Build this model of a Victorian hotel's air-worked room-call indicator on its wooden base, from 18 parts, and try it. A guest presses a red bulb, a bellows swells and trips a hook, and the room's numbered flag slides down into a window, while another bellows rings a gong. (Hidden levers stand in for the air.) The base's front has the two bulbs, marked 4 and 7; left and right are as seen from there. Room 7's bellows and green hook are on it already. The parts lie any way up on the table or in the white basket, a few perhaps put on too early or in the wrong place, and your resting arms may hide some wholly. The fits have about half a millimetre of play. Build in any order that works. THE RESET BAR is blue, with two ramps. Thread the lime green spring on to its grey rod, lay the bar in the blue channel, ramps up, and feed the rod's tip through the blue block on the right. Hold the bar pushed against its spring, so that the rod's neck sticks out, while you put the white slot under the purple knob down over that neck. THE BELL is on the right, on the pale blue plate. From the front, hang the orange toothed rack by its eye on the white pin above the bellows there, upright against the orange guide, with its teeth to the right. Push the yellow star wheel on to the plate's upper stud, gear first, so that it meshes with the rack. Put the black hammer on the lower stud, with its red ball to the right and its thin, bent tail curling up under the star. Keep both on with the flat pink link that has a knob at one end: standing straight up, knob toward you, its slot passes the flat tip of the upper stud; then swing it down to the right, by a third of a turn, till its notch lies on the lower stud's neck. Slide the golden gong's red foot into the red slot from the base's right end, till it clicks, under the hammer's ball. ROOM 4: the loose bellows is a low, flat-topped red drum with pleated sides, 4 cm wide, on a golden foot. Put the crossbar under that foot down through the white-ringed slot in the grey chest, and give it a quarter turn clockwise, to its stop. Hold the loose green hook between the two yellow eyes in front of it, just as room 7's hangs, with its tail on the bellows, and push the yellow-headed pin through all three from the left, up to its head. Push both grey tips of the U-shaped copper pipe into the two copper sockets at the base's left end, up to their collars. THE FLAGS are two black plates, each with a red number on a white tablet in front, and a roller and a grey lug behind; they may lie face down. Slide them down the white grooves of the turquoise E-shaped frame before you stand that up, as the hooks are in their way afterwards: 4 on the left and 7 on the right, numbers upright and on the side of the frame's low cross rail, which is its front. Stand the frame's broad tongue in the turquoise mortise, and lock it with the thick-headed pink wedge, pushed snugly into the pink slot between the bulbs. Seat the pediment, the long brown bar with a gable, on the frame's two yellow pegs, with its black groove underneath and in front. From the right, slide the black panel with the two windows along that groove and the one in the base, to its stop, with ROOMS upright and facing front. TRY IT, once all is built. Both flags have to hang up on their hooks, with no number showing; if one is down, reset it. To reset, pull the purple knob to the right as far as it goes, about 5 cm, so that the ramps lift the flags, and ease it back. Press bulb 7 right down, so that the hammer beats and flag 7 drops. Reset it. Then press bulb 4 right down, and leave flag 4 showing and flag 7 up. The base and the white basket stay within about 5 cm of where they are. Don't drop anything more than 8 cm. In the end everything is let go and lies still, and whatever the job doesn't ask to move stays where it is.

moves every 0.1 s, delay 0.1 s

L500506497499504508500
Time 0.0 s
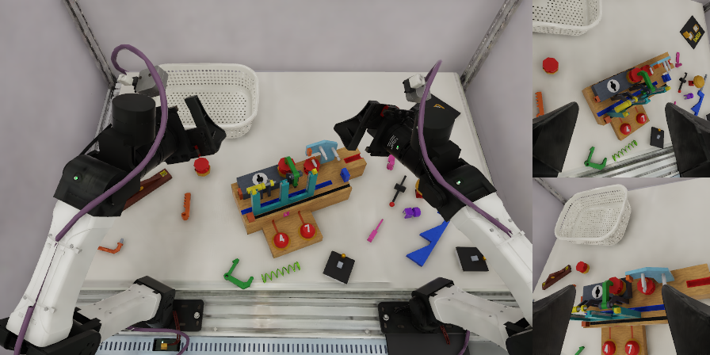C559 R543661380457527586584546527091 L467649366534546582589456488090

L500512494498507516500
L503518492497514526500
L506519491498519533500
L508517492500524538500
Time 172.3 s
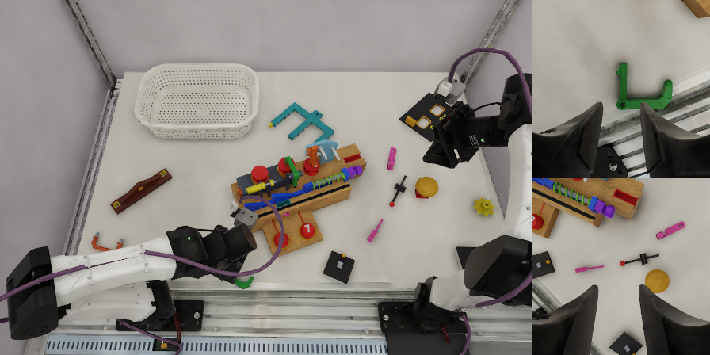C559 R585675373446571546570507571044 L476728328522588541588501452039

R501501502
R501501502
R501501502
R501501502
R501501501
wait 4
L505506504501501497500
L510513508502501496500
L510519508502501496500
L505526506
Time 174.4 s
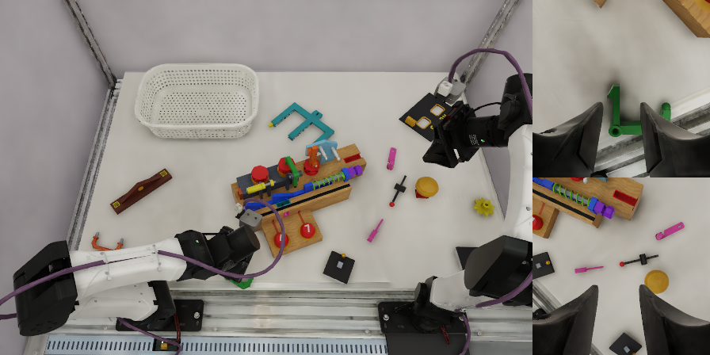C559 R585675373446571546570507571044 L480735330525587543588499452039

L495508498
L497504499499500501461
L500501500500500500461
L501500500500500500474
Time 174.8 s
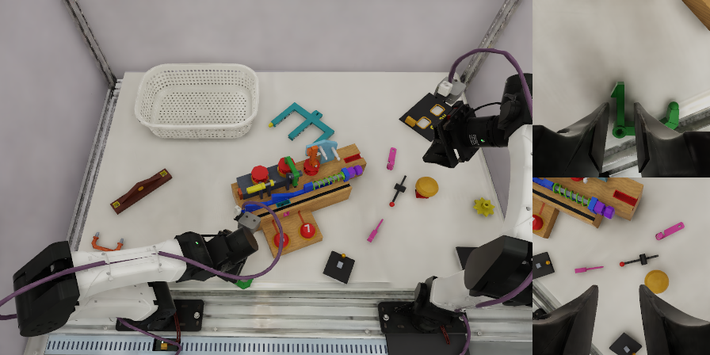C559 R585675373446571546570507571044 L478737330524587542587499452007

L500500500500500500494
L500500500500500500494
L500500500500500500494
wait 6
R499497502502507497500 L494491498498496502494
R499493504505514494500 L489482496497492503494
R485490510507527493500 L485471497497481496494
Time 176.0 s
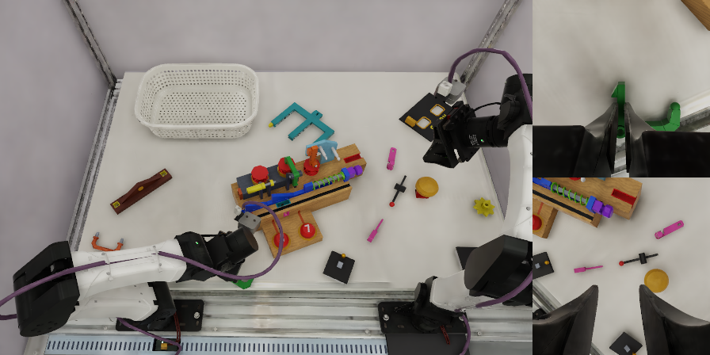C559 R586677374450572547573507568044 L477737329522588541588500452007

R470483515511537492500 L485461501499470488494
R448482521514542500500 L479466503500460482494
R438484527517548508500 L473476503499454481494
R434488527517548517500 L471487502495451482494
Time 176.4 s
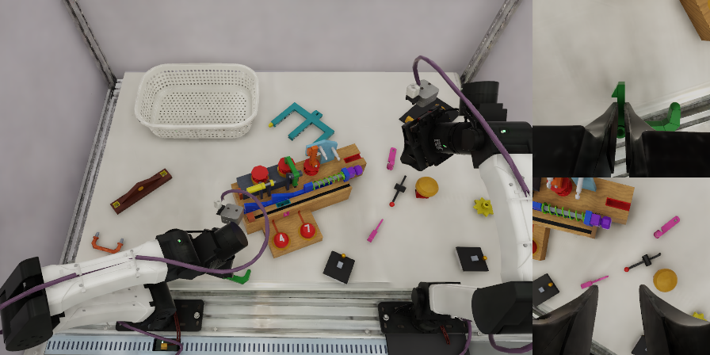C559 R569677374468573561587498549044 L474727330524585547596484479007

R431488525518547523500 L470496501493451483494
R431484516519542528500 L473500501489451484494
R431481509520539531500 L476500501487452484494
R431481498519533533500 L485490504485453482494
